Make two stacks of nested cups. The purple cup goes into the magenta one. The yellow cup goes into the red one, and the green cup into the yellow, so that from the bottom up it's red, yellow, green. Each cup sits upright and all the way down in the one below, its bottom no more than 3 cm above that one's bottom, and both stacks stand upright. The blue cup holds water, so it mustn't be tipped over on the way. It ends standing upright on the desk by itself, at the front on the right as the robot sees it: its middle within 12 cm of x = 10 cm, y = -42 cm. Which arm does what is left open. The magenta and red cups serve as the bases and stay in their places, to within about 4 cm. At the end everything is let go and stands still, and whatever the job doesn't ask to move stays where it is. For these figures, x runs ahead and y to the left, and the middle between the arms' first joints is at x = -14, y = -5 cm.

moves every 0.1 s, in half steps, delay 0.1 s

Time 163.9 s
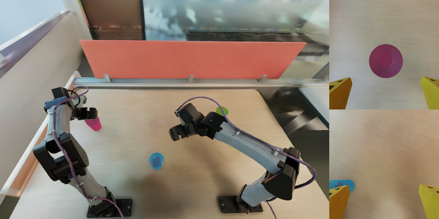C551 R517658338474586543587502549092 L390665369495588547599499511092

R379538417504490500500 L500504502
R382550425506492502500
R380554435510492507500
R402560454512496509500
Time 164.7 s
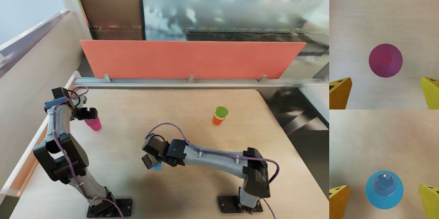C551 R489678318469587537579502561092 L390665369495588547599499511092

R504530498506504496500
R502516498506504498500
R504514498506504498500
R504516496506504498500
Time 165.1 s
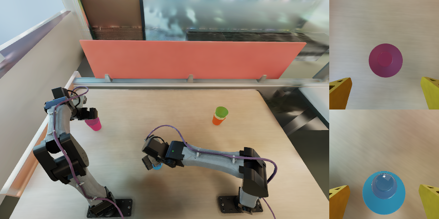C551 R489679318469588537579501561092 L390665369495588547599499511092

R504516496506504498500
R504512496
R502504500
hold
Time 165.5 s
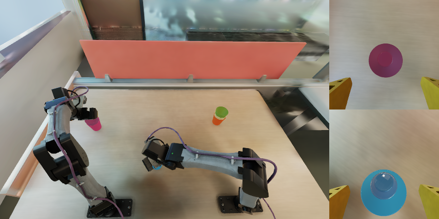C551 R490681317471587539580500560092 L390665369495588547599499511092

hold
hold
hold
hold
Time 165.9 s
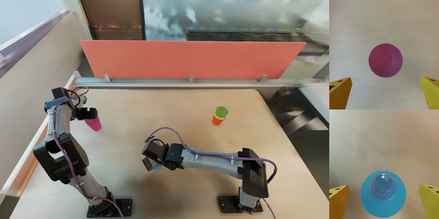C551 R490681318471587541580499560092 L390666369496588547599499511092

hold
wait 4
R496518498
R490534499500500504500
R488552499
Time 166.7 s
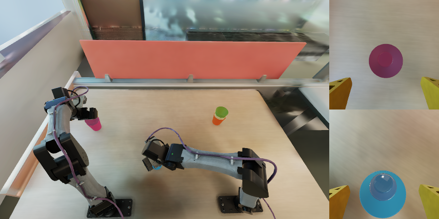C551 R490683318471587541580499560092 L390666369495588547599499511092

R484562501502500506500
R490558499500500502500
R496548498498500500500
R494526500
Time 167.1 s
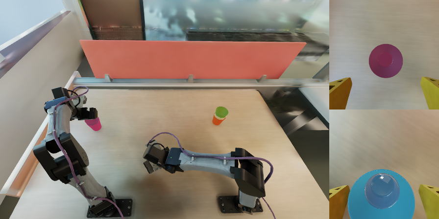C551 R491692317472587540580499560092 L390666369495588547599499511092

R492512500
R492508500
R494508500
R496510500
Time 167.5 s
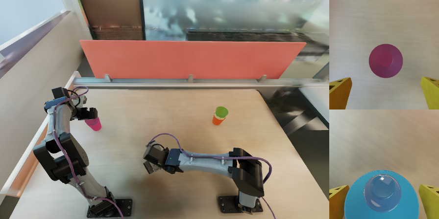C551 R490693318471587541580499560092 L390666369495588547599499511092

R496510498
R496508498
R498506498
hold
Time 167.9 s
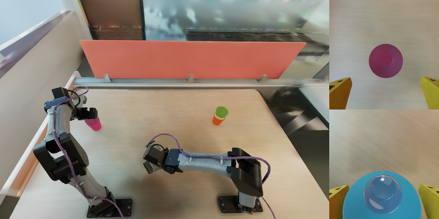C551 R490694318471587540581499559092 L390666369495588547599499511092

hold
hold
hold
R498500498500498500460
R498498498500498500460
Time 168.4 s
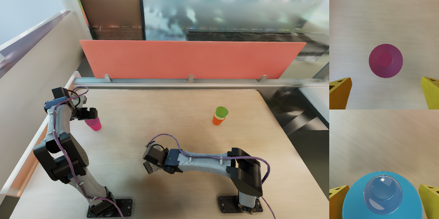C551 R490694318471587540580499559074 L390666369495588547599499511092

R498498498500500500460
R498496500500500500460
R502482498500500500460
R504466498500498498490
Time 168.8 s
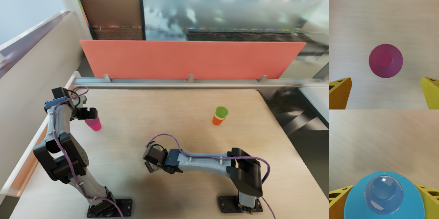C551 R490694318471587540580499559074 L390666369495588547599499511092

R528446500
R552424503498500496490
R596410510500504500490
R629402517502506502490
R667418528504512502490
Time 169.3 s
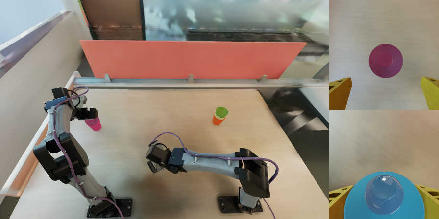C551 R499687317472588539581500559074 L390666369495588547599499511092

R676436532504514500490
R681458524502514496490
R679470520500512496490
R675476516500512496490
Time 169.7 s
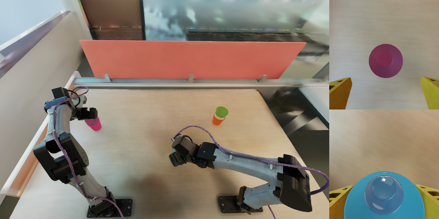C551 R528681322476587542587500549074 L390666369495588547599499511092

R673478514500510498490
R668482512500506498490
R664488511500504500490
R660494511502500500490
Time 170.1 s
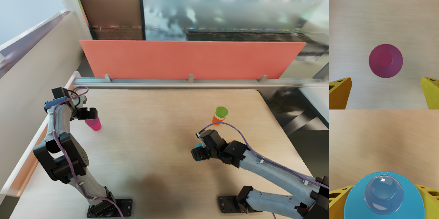C551 R556679327481587545593500537074 L390666369495588547599499511092

R656498511504498500490
R647502514508496498490
R639506518510496499490
R619516519510496499490
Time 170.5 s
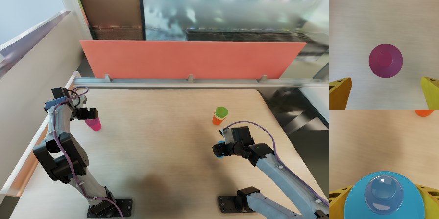C551 R586682331489588547597499525074 L390666369495588547599499511092

R605520524514498499490
R567530526514496499490
R543538524514498499490
R517532515512496501490
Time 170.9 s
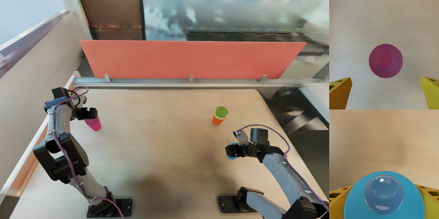C551 R601690331492589545598499519074 L390666369495588547599499511092

R506524508508496502490
R503504510510498503490
R501496510510498501490
R502496504508498500490
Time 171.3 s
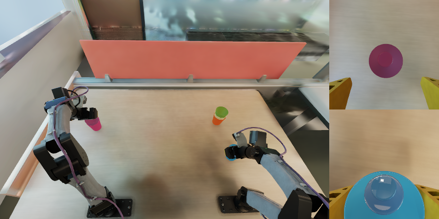C551 R601694332491588547598499520074 L390666369495588547599499511092

R502496502
R500496500
R500496500
R500496498
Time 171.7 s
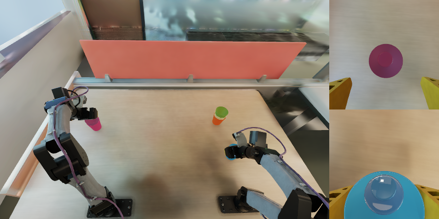C551 R601694332491587548598499520074 L390666369495588547599499511092

R500496498
R500496500
hold
hold
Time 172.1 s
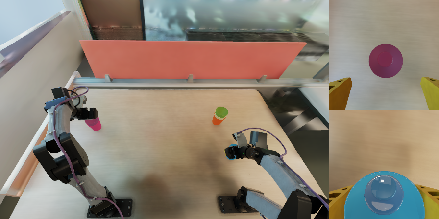C551 R601694332491587549598499520074 L390666369495588547599499511092

hold
hold
R500494500500500500519
R500492500500500500519
R500476496498500502517
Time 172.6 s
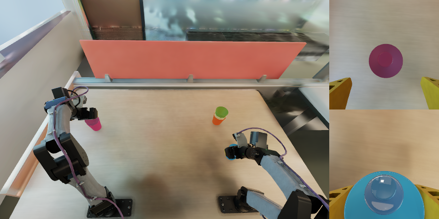C551 R601693332491586549598499520091 L390666369495588547599499511092

R498462492
R499434484492500502500
R497410480492498502500
R500410470492498502500
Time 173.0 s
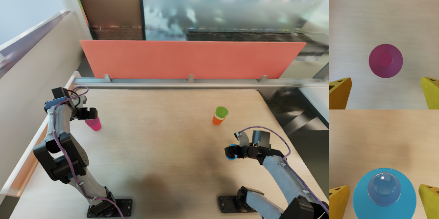C551 R601685332490586550598499520091 L390666369495588547599499511092

R501424454490498501500
R503456450490498501500
R505474456494500502500
R502488470494498502500
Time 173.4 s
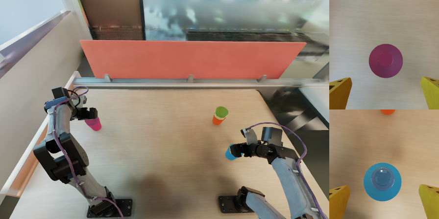C551 R603675327491586551598498520091 L390666369495588547599499511092

R499492484494498502500
R496496492494498502500
R498494496
R498494498
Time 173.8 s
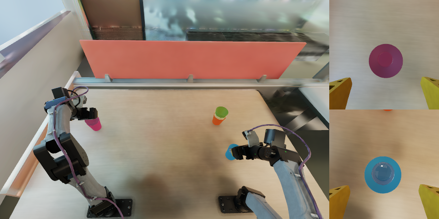C551 R603675325491586550598499520091 L390666369495588547599499511092

R498494498
R500494500
R500494502
hold
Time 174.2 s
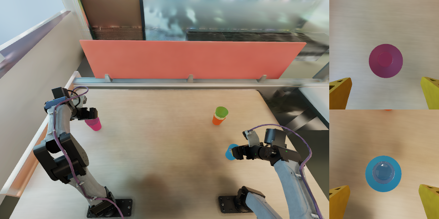C551 R603674325491586549598499520091 L390666369495588547599499511092

hold
hold
hold
hold
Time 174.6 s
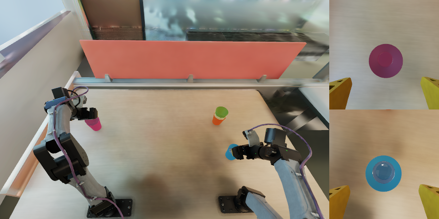C551 R603674325490587549598500520091 L390666369495588547599499511092

hold
hold
hold
hold
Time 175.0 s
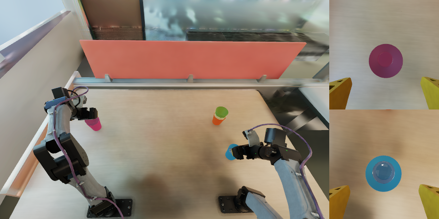C551 R603674325490587549598500520091 L390666369495588547599499511092

hold
hold
hold
hold
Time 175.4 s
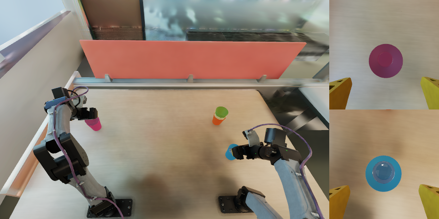C551 R603674325490587549598500520091 L390666369495588547599499511092

hold
hold
hold
hold
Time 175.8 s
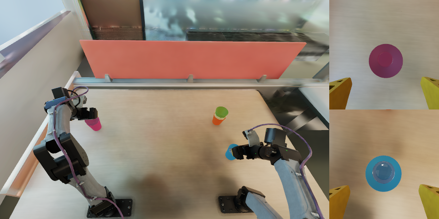C551 R603674325490587549598500520091 L390666369495588547599499511092

done
